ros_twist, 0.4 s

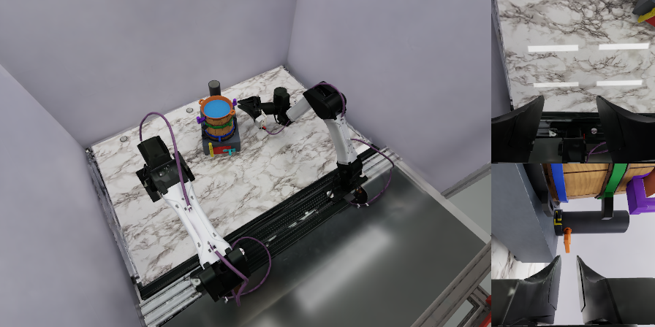R 535 -121 114, 45 89 -2, 1 1 100, 24. L 249 314 234, 57 2 -82, 3 -100 0, 83. Camera -183 311 940, 45 -29 -85, -54 -84 0

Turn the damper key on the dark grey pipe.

right_twist: {linear: {x: -0.045, y: -0.047, z: 0.046}, angular: {x: 0.18, y: 0.58, z: -0.30}}
right_gripper: {position: 0.064}
left_twist: {linear: {x: 0.000, y: 0.000, z: 0.000}, angular: {x: 0.00, y: 0.00, z: 0.00}}
left_gripper: {position: 0.083}
